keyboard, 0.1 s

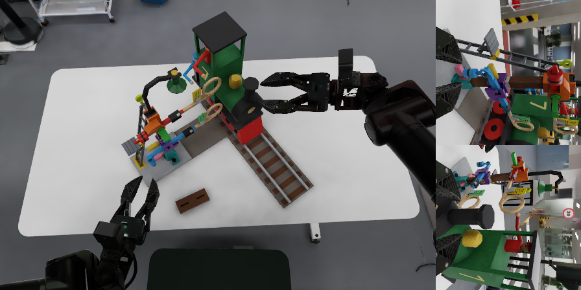R 105 625 408, -95 26 17, 17 0 98, 48. L -203 739 207, 16 26 95, 99 1 -16, 28. Camera 856, -1 92 39, 100 1 0

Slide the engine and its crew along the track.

R> a2 f1 w1
